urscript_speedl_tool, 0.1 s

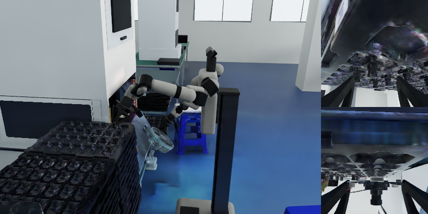R 3 934 2131, -75 66 6, -5 3 -100, 68. L -222 544 1288, -52 81 -27, 46 0 -89, 55. Camera 782, 0 34 94, 100 0 0

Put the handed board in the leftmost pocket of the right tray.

speedl(in_tool([0.028, -0.004, 0.024, 0.00, 0.00, -0.02]), a=5) # right
rq_move(107) # right
speedl(in_tool([0.003, -0.012, 0.029, 0.00, 0.00, 0.00]), a=5) # left
rq_move(98) # left
